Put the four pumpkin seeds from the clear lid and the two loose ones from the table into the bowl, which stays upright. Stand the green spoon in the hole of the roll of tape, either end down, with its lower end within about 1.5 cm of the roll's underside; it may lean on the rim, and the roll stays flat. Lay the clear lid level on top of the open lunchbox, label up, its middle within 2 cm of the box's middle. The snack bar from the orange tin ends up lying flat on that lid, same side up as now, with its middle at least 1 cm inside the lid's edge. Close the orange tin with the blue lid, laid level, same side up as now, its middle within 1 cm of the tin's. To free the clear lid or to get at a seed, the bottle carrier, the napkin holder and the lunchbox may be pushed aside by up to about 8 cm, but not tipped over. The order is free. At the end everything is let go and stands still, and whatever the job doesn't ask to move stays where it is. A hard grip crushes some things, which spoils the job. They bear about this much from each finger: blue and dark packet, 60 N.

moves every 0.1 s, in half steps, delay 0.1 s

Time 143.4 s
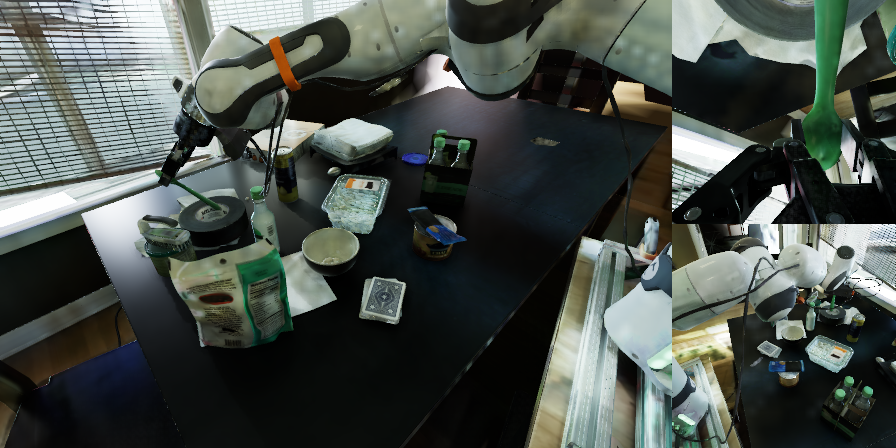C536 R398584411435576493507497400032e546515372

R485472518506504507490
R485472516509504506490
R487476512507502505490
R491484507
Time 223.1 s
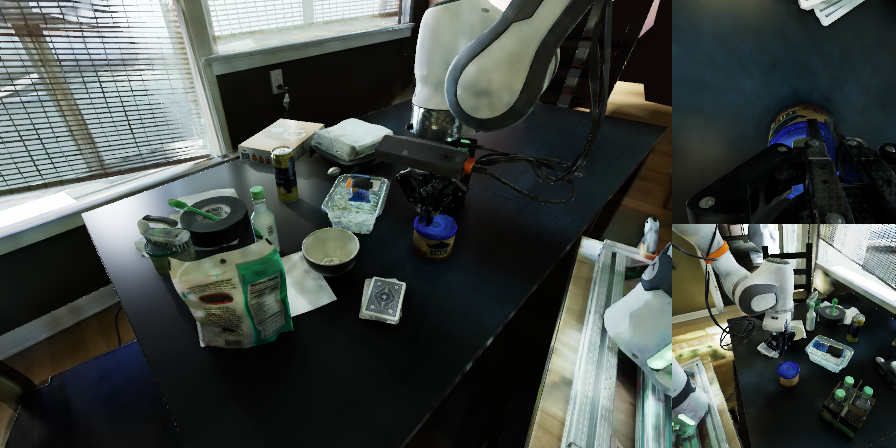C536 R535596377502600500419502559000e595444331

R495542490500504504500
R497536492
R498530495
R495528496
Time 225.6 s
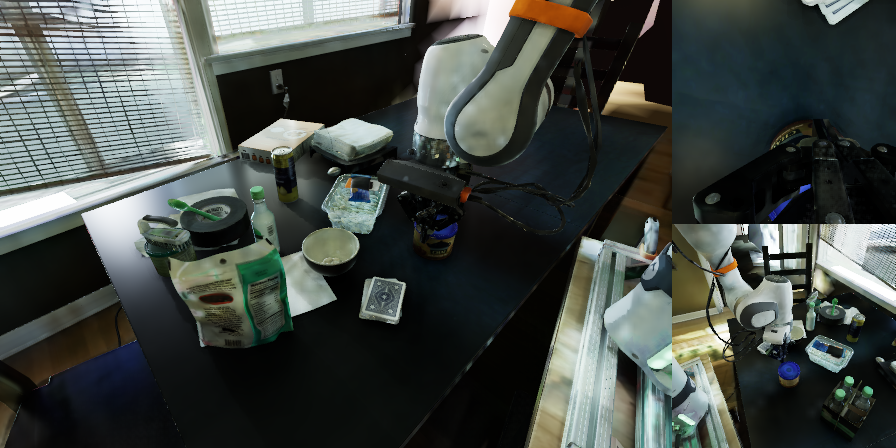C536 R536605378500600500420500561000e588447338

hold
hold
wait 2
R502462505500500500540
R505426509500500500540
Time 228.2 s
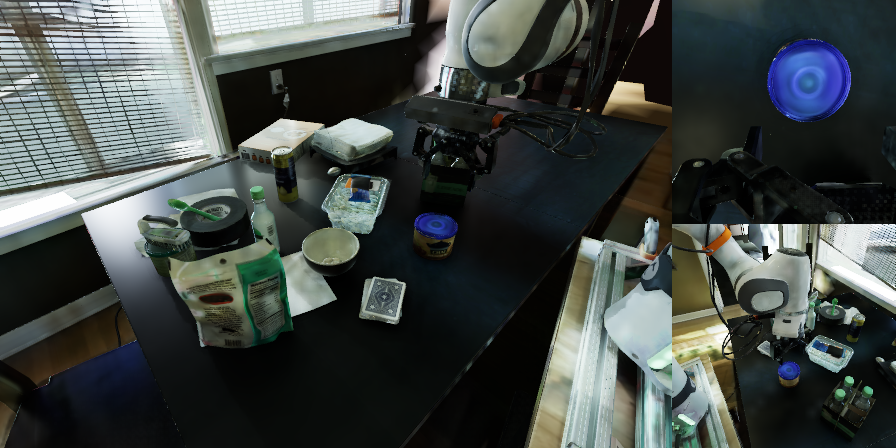C536 R547584393500600500420500560088e606442326

hold
hold
hold
hold
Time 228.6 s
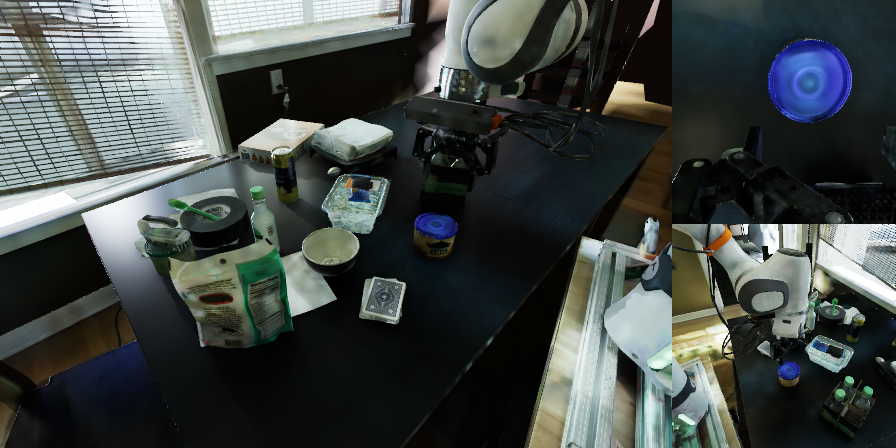C536 R547584393500600500420500561088e606442326

hold
hold
hold
hold
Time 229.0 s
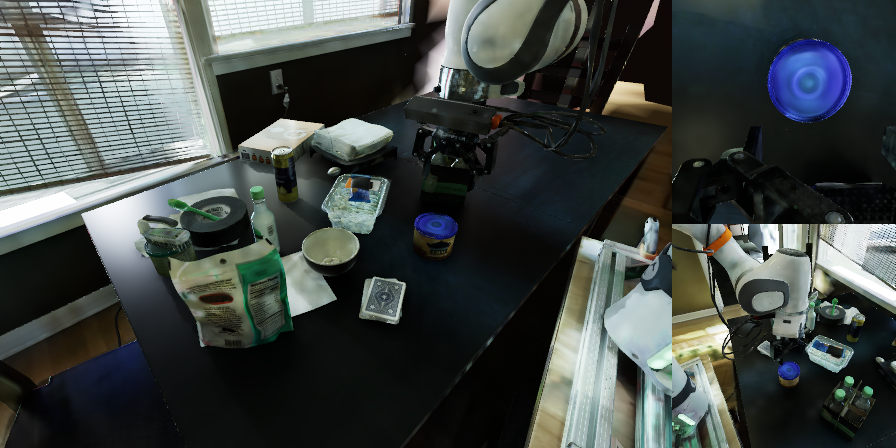C536 R547584393500600500420500561088e606442326

hold
hold
hold
hold
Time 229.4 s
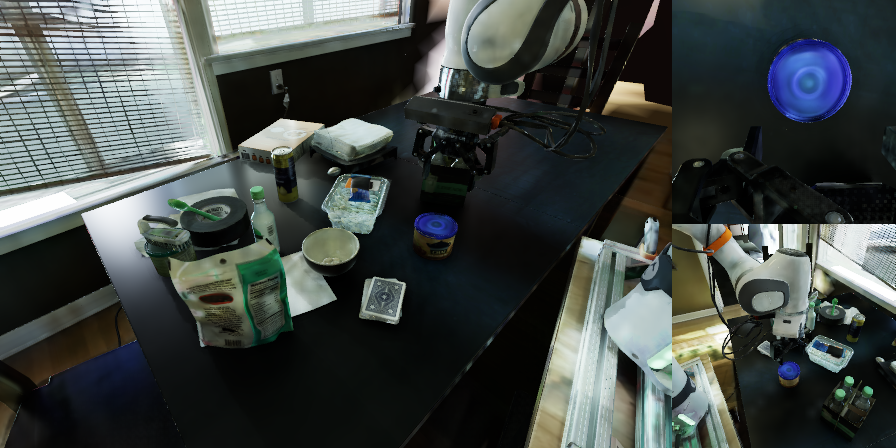C536 R547584393500600500420500561088e606442326

done
